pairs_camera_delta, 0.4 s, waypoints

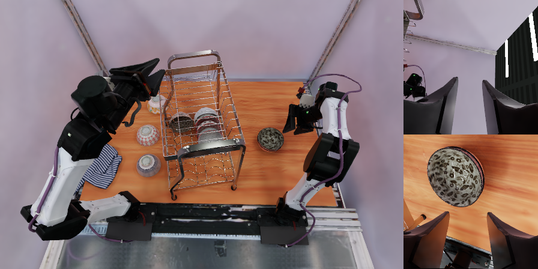R 378 -16 946, -32 22 92, 94 12 30, 49. L -119 -176 583, 35 -80 48, -24 -57 -79, 34. Camera 961, -2 -51 -86

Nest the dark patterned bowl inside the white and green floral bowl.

R: position x=-2 y=-10 z=-19 rotation rx=+3.7 ry=-0.1 rz=+0.0 grip=+1 | L: grip=-1
